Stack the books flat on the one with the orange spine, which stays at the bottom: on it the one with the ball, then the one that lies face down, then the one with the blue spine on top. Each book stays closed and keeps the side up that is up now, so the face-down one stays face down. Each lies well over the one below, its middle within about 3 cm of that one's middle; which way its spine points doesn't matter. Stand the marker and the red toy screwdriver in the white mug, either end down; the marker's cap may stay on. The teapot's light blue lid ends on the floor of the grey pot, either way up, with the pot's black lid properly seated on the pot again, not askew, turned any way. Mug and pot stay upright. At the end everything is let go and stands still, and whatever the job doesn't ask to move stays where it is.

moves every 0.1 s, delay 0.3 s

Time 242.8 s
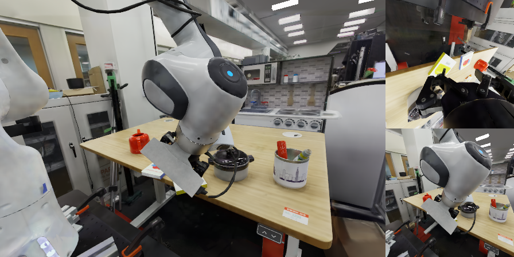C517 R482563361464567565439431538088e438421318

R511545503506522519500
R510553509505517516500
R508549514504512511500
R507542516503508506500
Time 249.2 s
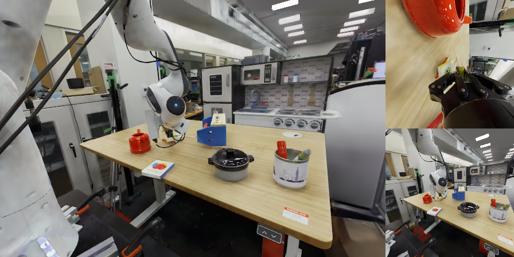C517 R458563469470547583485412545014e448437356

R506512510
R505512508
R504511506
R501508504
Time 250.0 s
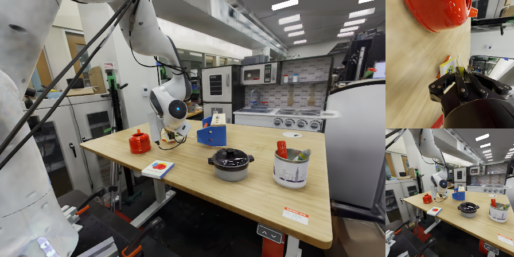C517 R460567471470547583485412545014e451441358

R499495497
R499495497
R500495497
R500496497
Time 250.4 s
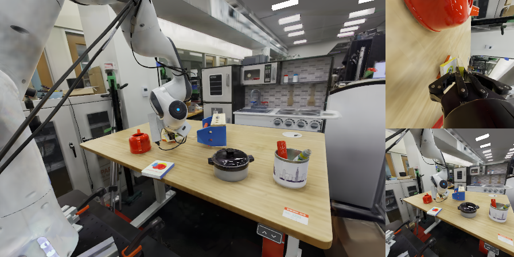C517 R460567472470547583485412545014e451442359

R500496497
R500496496
R499497496
R498498496
R498499497
R498500498
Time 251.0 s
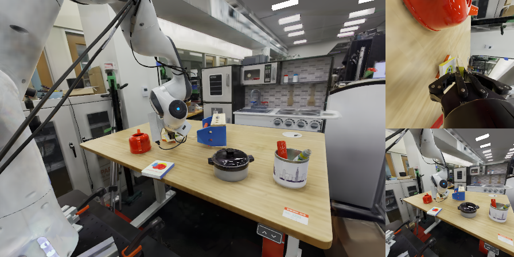C517 R460566472471547583485412544014e451441358

hold
hold
hold
hold
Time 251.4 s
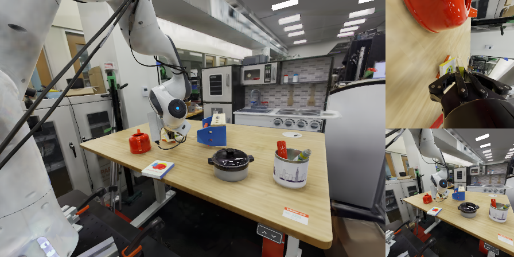C517 R460566471471547583485412545014e451440358

hold
R500500501500501500540
R500500501500501500540
R500500501500500500540
R500500500500500500540
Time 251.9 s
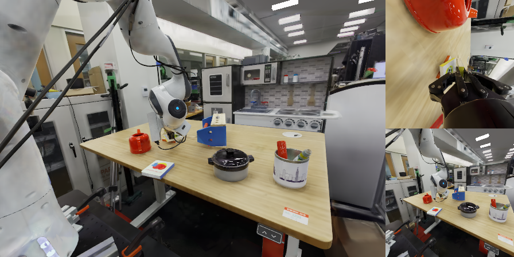C517 R460566471471547583485412545014e451440358

R501501496500500500540
R503501492500500500536
R504501487500500500523
R506501483500499499510
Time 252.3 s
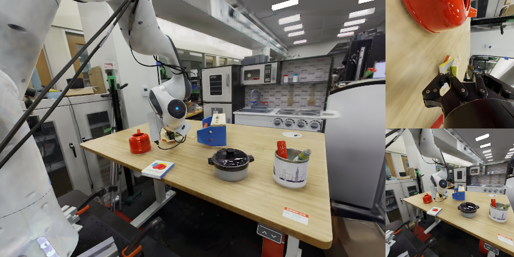C517 R460566471471547583486412545059e451440358

R506500480
R506501479
R505495477
R505489476
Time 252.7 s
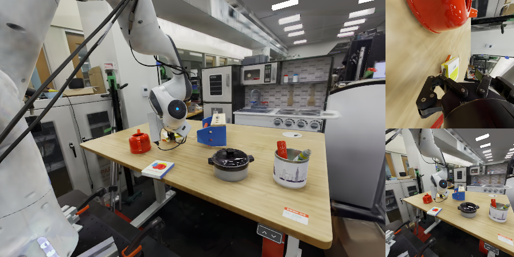C517 R461566468472547584487412545088e451439356

R504481473500495497500
R503475470500493495500
R499480465499487490500
R494488460497481486500
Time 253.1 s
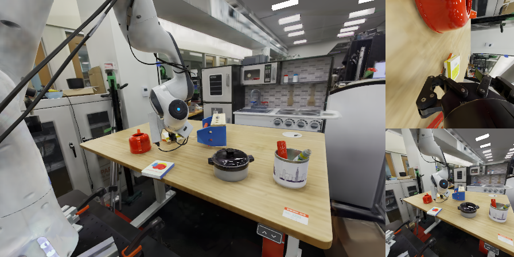C517 R463565464473547584487412545088e450437354

R490498451496472478500
R487505444495464472500
R486509435495456464500
R486510429494452459500
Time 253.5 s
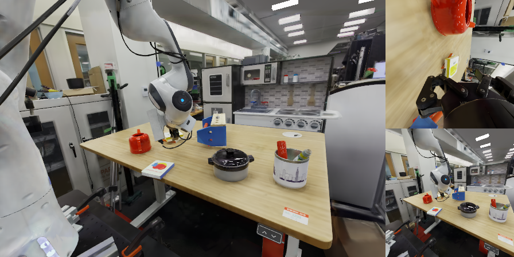C517 R464560453467553578468416543088e445431347

R486511425494449456500
R485510423493447454500
R485508427493449456500
R486506430494451458500
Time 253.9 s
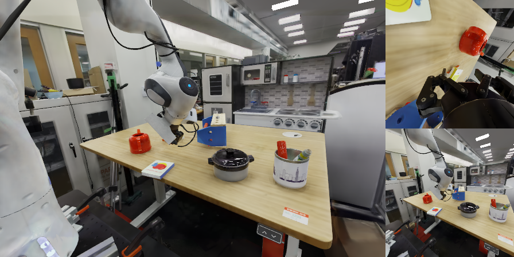C517 R461564434459571558425438523088e439426342

R488504439495456463500
R490504446496461467500
R491509459497468474500
R492514470497474479500
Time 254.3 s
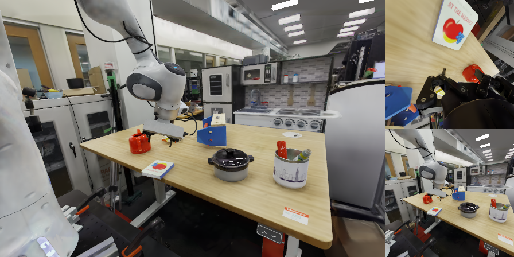C517 R457568414471589535405475483088e428422335

R493524486498481486500
R494533498498486491500
R494534507499491495500
R495537512499494498500
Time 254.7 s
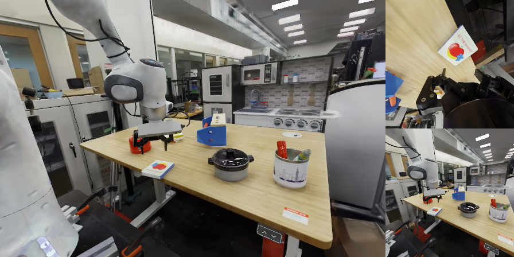C517 R455571402485595526409496460088e422420332

R497533514499496500500
R499528517500497500500
R500521517
R500516515500497500500
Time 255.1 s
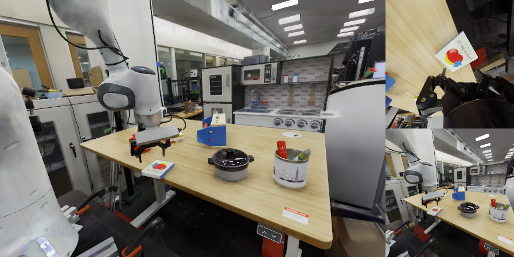C517 R453578401488596525411500455088e425421337

R499512514500497500500
R499509512500497500500
R500508511500497500500
R500508511500497500500
